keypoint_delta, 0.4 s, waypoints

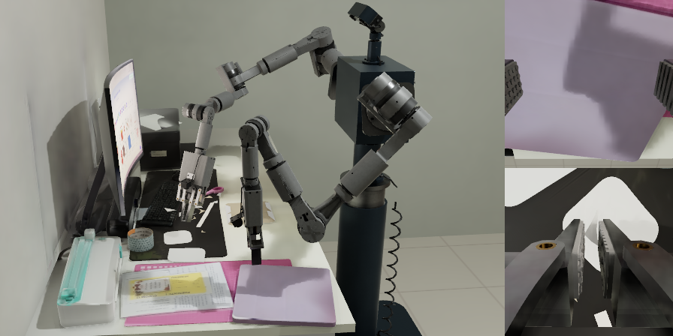R -204 777 1689, -22 92 -31, -85 -2 52, 9. L 5 728 1348, 4 100 1, -12 0 99, 81. Camera 851, 0 34 94, 100 0 0

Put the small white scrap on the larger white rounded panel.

R502535416487489479476484478
